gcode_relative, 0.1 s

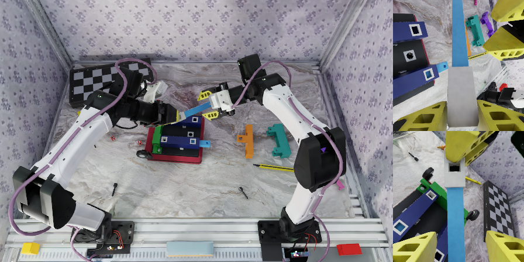R 333 -24 247, -7 92 -40, 75 31 59, 42. L 283 67 250, 17 -75 -64, -25 -66 71, 22. Camera -170 -2 953, 50 0 -86, 0 -100 0

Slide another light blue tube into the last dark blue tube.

T1 G91 G1 X0.7 Y-0.1 Z-0.4 A-0.1 B0.1 C0.1 S43.3
T2 G91 G1 X0.0 Y0.0 Z0.0 A0.0 B0.0 C0.0 S9.7
